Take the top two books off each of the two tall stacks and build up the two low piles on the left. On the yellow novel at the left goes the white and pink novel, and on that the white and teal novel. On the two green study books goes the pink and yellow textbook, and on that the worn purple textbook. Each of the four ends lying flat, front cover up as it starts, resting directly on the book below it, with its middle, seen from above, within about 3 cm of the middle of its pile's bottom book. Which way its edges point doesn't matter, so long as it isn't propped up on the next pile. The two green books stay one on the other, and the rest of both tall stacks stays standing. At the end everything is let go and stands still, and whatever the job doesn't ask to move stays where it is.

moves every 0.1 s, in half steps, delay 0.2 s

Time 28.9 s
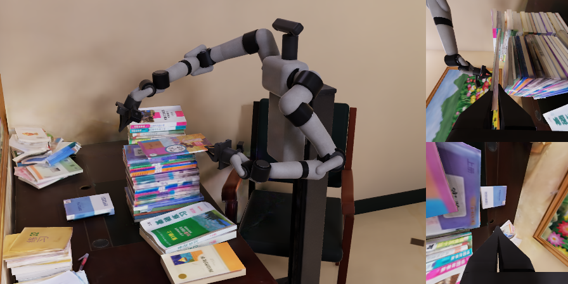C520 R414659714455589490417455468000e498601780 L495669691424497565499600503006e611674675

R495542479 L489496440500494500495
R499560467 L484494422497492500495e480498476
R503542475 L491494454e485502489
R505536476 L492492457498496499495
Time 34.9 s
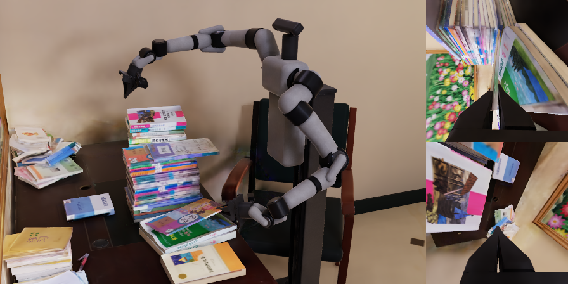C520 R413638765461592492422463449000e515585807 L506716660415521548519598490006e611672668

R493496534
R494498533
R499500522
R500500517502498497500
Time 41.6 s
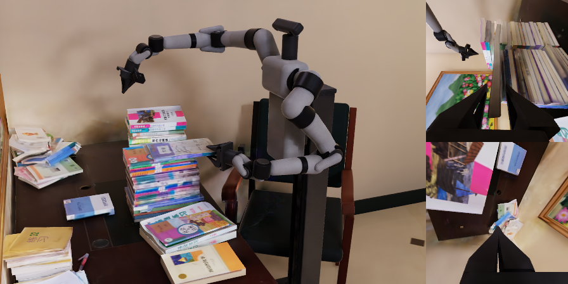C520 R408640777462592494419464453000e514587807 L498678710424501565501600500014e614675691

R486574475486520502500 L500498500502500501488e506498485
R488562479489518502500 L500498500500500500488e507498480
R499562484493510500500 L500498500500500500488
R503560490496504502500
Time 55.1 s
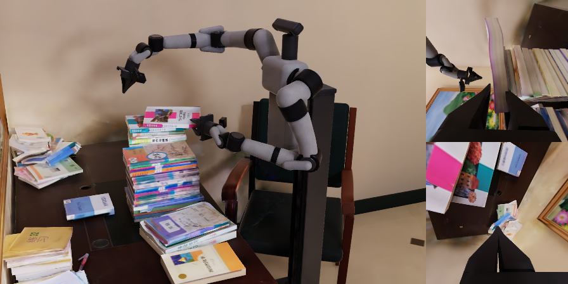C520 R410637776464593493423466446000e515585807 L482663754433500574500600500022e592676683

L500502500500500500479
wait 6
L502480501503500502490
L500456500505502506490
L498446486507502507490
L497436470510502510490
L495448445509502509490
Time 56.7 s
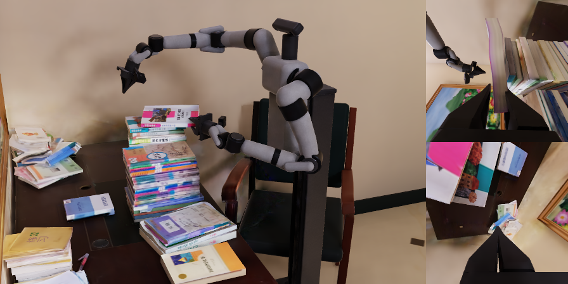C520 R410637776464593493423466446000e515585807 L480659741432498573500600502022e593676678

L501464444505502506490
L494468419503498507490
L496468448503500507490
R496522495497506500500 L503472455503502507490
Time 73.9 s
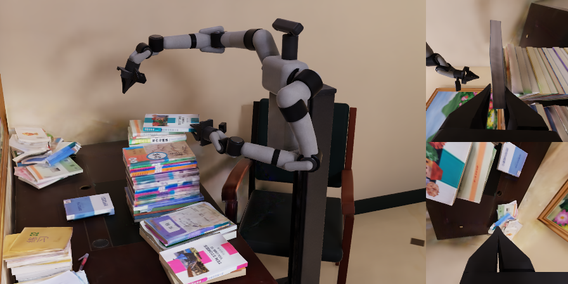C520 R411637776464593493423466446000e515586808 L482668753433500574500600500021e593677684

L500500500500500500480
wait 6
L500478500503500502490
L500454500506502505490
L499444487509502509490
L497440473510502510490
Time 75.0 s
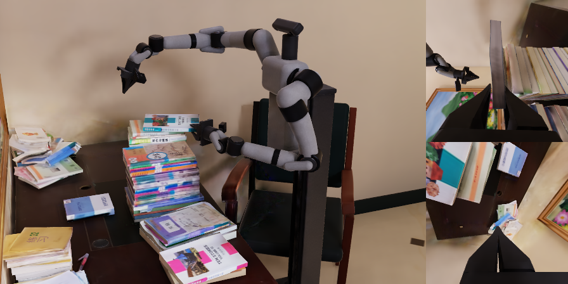C520 R411637776464593493423466446000e515586808 L482667753433500574500600500021e593677683

L496454448509502509490
L493470428504500508490
L494486427
L497484432502502504490
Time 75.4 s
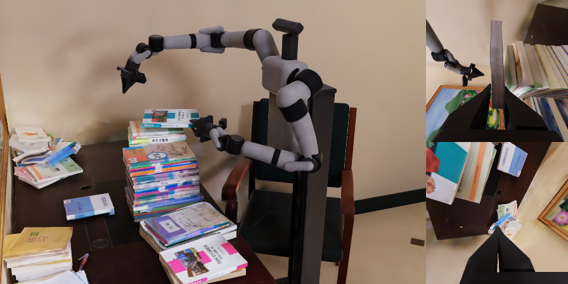C520 R411637776464593493423466446000e515586808 L481662744433497574499600503021e593676680

L499478433
L497478429501500506490
L497480453
L502482457
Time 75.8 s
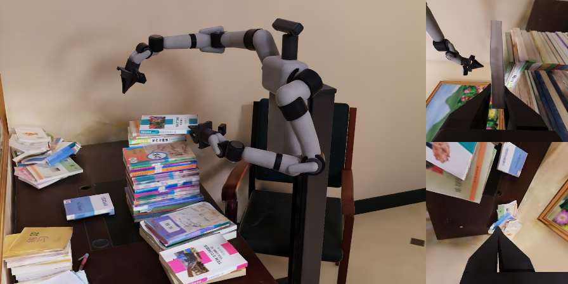C520 R411637776464593493423466446000e515586808 L480663729432498573500600503021e594675672

L503480445504502505490
L494484422501496506490
L495478452503498507490
L500476458504498505490
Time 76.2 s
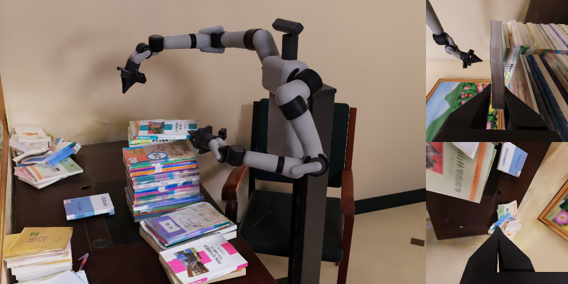C520 R411637776464593493423466446000e515586808 L479665717431500572501600500021e595674666

L504480446504498505490
L499486423501494506490
L501484454504498505490
L505484459502498504490
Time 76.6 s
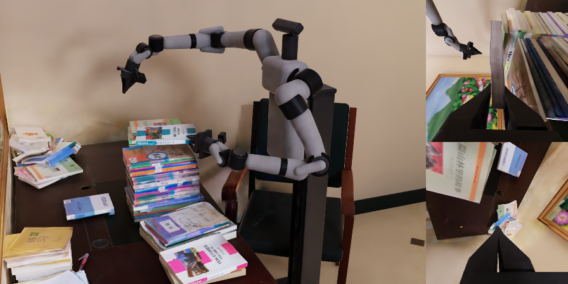C520 R411637776464593493423466446000e515586808 L479666706428501570502600500021e597672661

L505482445502494504490
L502488425500488503490
L502484457504494505490
L505484462504494505490
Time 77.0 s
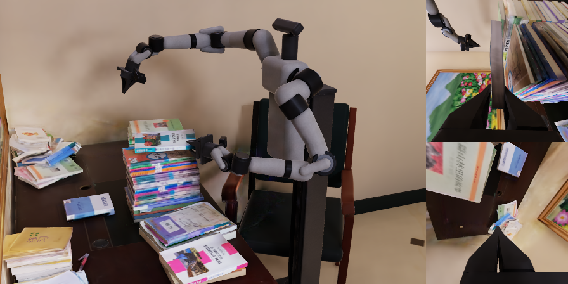C520 R411637776464593493423466446000e515586808 L480667694425504566504600498021e599670657

L505486442503490502490
L505492425500486503490
L504490456502492504490e511502505
L508492459503490502490e513504509
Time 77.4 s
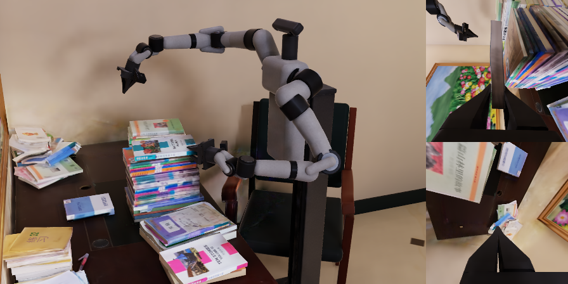C520 R411637776464593493423466446000e515586808 L480668683420506560505600497021e602669655

L508492444503488502490
L507496429500484500490
L503492458500490503490
L508496459502492501490
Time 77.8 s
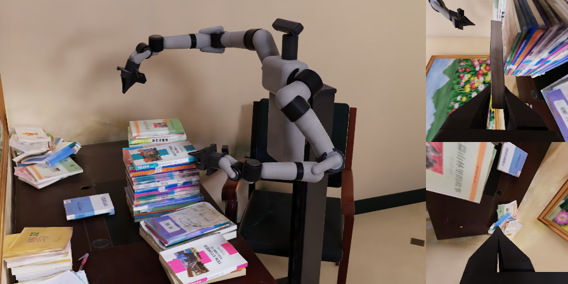C520 R411637776464593493423466446000e515586808 L482670672415508553508600497021e605668655

L513498445502490501490
L515504427500486500490
L518506434502488501490
L520504438504490501490
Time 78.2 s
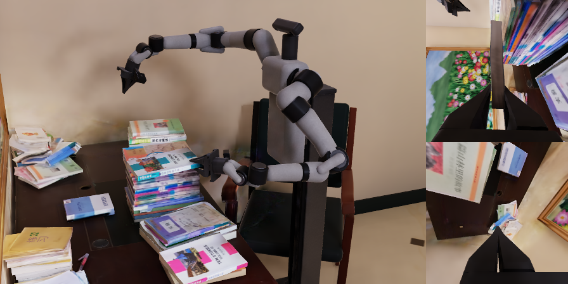C520 R411637776464593493423466446000e515586808 L484674661412512545512599496021e608667655

L520504435503490500490
L524506439502490501490e512498501
L528508441502492501490e510498503
L528510441504492501490
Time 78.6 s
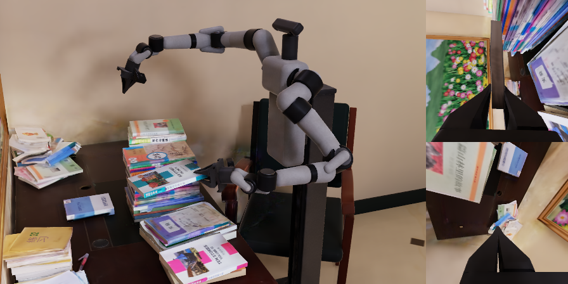C520 R411637776464593493423466446000e515586808 L488679647409516538516599496021e611665654

L528510444504492501490
L530510445504494501490
L533512445504494501490
L519498467
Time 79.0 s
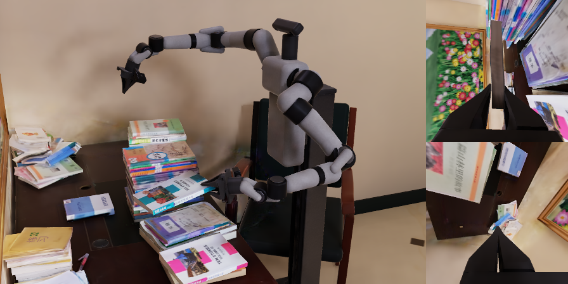C520 R411637776464593493423466446000e515586808 L495685635407520532521598500021e613664654

L519498467502496504490
L525502461505498504490
L535514441504494501490
L521504464
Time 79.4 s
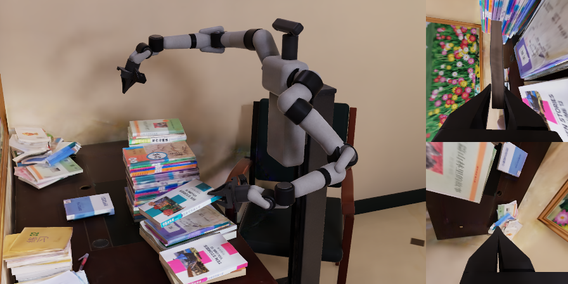C520 R411637776464593493423466446000e515586808 L499689629407522530523597501021e614663652

L519498467503498502490
L525502459503498502490
L533512437503492500490
L515496459
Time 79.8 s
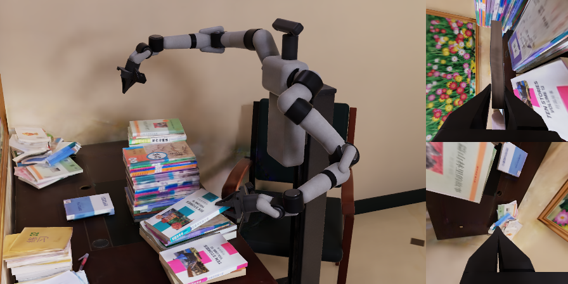C520 R411637776464593493423466446000e515586808 L507696619407526527528596505021e615661650

L508496471500500507490
L510500473500500507490
L515510466
L508500479501498506490e482508502
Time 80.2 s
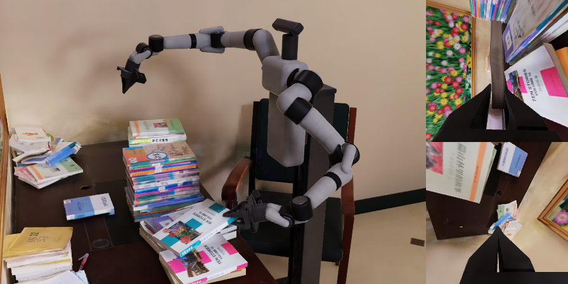C520 R411637776464593493423466446000e515586808 L512702612407528524531595507021e614661648

L498492486501500508490e478514506
L493492490501500508490
L494496491500500507490
L494492495499500509490
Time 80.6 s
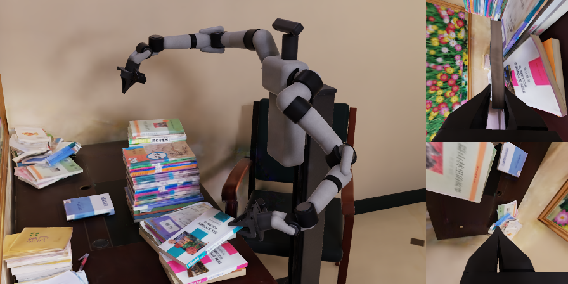C520 R411637776464593493423466446000e515586808 L515707609408530524532594507021e611662648

L494490495500500510490e479514509
L495492494501500508490e475516511
L495494494503500507490
L496496495
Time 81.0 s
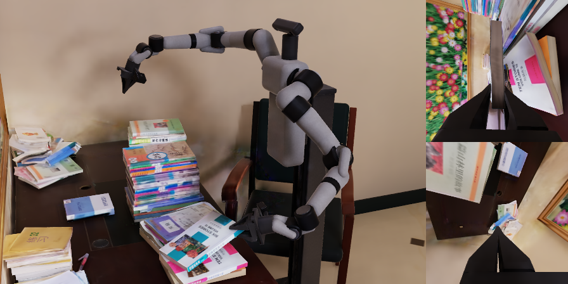C520 R411637776464593493423466446000e515586808 L516709609407528524531595507021e609663649

L495492494
L495490496e488508506
L495490496e488508506
L495490496
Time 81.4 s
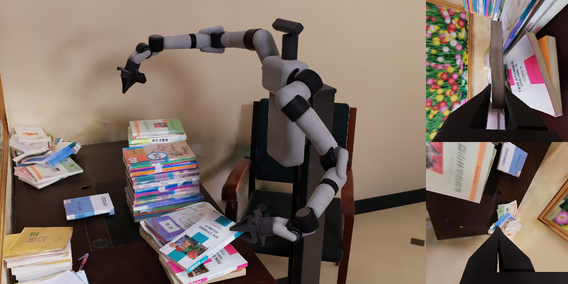C520 R411637776464593493423466446000e515586808 L516709608407527524530595507021e607664650

L495490496
L495488496
L495490496
L496492495
L498492496
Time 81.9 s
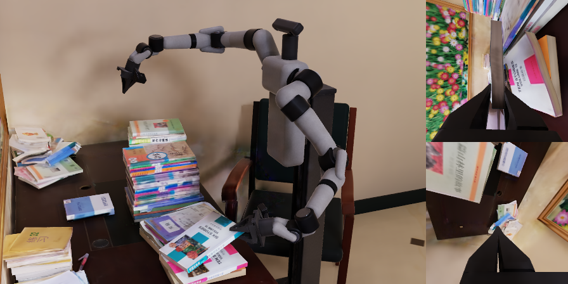C520 R411637776464593493423466446000e515586808 L516709608407527524530595507021e606665650

L498494499
L497494500
L499496502
L499496502
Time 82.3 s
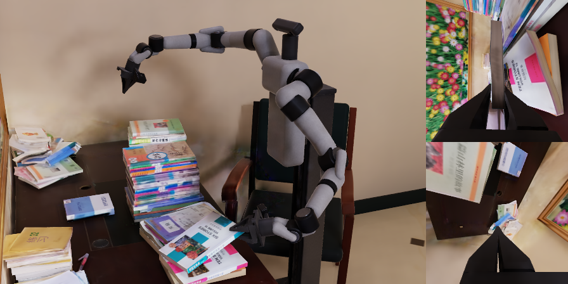C520 R411637776464593493423466446000e515586808 L515709608407527524529595507021e606664650

L497496500
L497496500
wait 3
L498518499495500489540
L498538499494500478540
L501554498492500470540
L504560498492500467520
L522546496494500474505
